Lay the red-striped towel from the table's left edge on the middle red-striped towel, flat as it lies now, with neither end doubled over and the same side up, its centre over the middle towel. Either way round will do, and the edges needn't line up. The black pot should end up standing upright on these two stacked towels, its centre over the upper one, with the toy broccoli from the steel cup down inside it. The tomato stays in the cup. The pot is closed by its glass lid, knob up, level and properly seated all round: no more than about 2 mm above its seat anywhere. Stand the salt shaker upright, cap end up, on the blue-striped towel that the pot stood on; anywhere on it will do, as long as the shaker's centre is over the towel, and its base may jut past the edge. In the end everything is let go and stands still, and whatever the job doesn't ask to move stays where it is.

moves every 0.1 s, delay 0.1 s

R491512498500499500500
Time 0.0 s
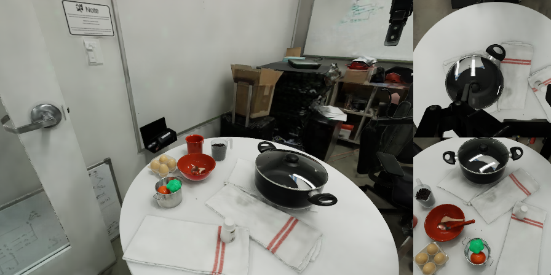C528 R596506364503600492434496425084e674426281

R481525495501497500500
R468541492501495501500
R458553490501494501500
R453559489501494501500
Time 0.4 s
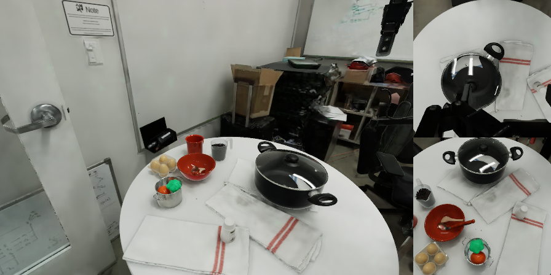C528 R589515362504600493438497422084e670426283

R451562488500494502500
R450561488500494502495
R450560489500494502495
R450560489501495502500
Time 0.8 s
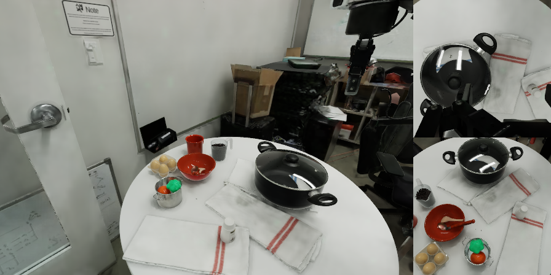C528 R576533358504600495445498417079e660426290

R450560489501495502500
R449560489500495502500
R449560489500495502500
R448559491500495502500
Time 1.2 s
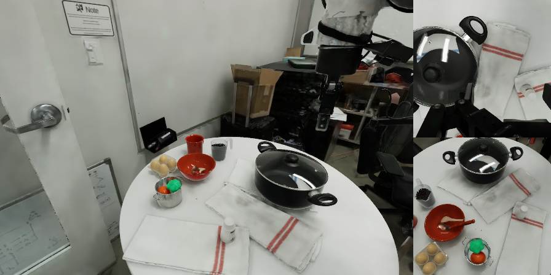C528 R563552354504600497451499413079e647428297

R446559492500495502500
R445559493500495502500
R444560493501495502500
R444561494501495502495
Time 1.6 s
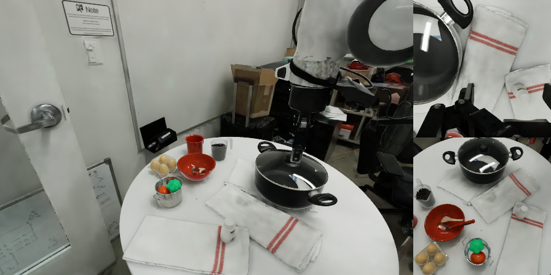C528 R549569350502600497458498409079e632435305

R444561494501494502495
R444561495502494501494
R444562496502493501500
R445558497503494501500
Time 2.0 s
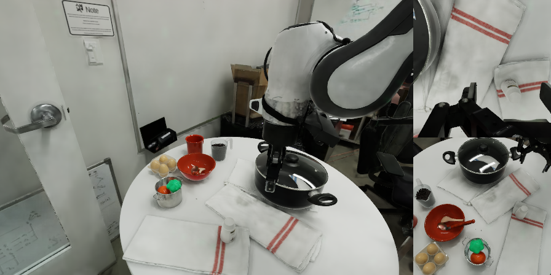C528 R536587346501600497464498407072e617446310

R447554498503495501500
R452546499502497501500
R456540500
R459535501
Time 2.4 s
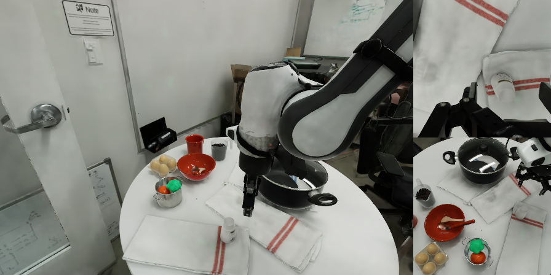C528 R524602343501600498469498405072e605458313

R460532501
R469522502
R479513503
R487505504
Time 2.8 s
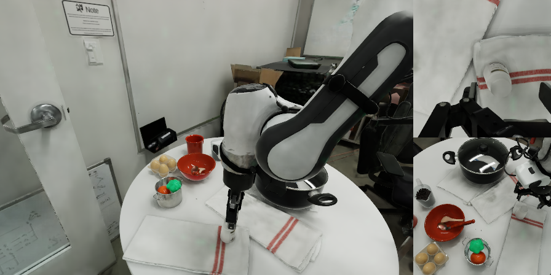C528 R516610342500600498469498405072e599466314

R492500505
R494498505
R495498504
R497499503
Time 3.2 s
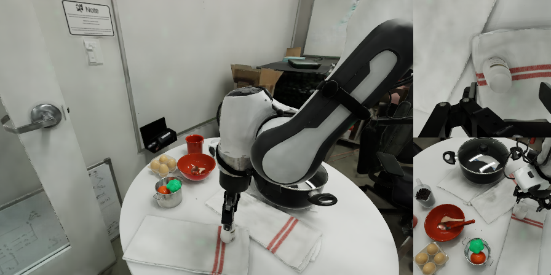C528 R514610343500600499469499405072e598468314

R499500502
hold
hold
hold
